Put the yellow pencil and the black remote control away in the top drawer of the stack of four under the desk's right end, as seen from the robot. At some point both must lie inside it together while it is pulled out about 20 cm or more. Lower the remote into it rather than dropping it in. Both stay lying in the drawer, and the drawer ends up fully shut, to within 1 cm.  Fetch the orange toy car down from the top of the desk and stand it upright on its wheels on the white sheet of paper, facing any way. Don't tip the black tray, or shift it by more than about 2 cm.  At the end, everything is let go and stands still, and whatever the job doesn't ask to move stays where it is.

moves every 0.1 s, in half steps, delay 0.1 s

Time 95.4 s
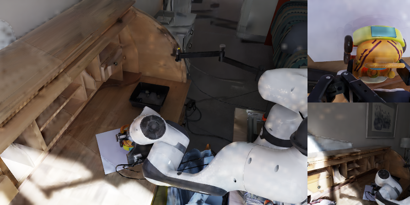C541 R477687413475576560406496465067e592604323

R503504499
R503510499
R503514499
R502518501
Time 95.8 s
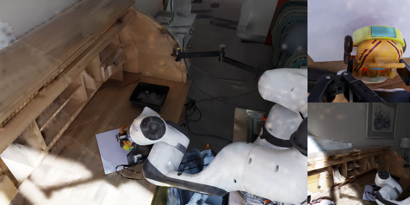C541 R477687413475576560406497465067e592604323

R499520502
R499518502
R497518501
R497518501
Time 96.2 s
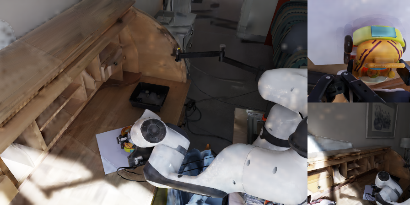C541 R478690413475576560406497465067e592605323

R497518501
R497518501
R494518501
R496520500
